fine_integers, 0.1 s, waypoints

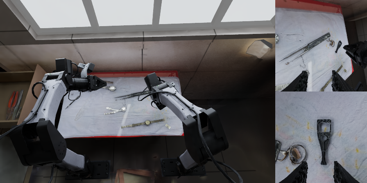R 330 -148 55, 26 -19 -95, -85 -51 -13, 33. L 376 147 178, 29 -74 -61, -24 -67 70, 32. Camera 7 -25 821, 45 0 -89, -3 -100 -2
33004,-14788,5495,26538,-15368,5086,3325,37616,14692,17767,22652,-1339,4731,3150

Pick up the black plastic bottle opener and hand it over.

32953,-14726,5432,26588,-15326,5009,3280,37686,14781,17435,22779,-1326,4637,3200
